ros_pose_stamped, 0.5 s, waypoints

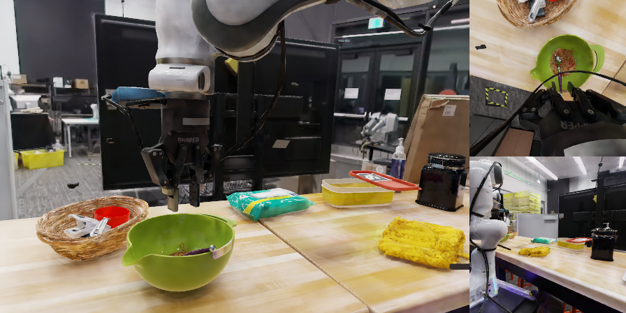R 403 397 158, 0 2 -100, 10 -99 -2, 36. Camera -31 618 318, 79 -58 -17, -59 -81 3
pose: {position: {x: 0.4031, y: 0.3975, z: 0.1578}, orientation: {x: -0.999, y: -0.051, z: -0.002, w: 0.009}}
gripper: {position: 0.0362}

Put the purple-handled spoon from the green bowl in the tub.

pose: {position: {x: 0.3918, y: 0.3865, z: 0.1569}, orientation: {x: -0.999, y: -0.050, z: 0.002, w: 0.000}}
gripper: {position: 0.0361}
